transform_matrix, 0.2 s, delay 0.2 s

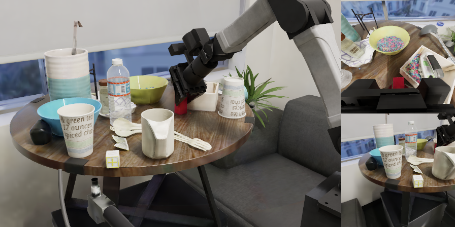R 554 -52 43, 76 -12 -64, -15 -99 0, 39. Camera -195 672 405, 70 -62 -36, -67 -74 0
matrix: 0.633 -0.154 0.759 0.554 -0.097 -0.988 -0.120 -0.052 0.768 0.002 -0.640 0.043; gripper: 0.039

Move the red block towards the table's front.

matrix: 0.614 -0.152 0.774 0.560 -0.089 -0.988 -0.123 -0.053 0.784 0.007 -0.621 0.046
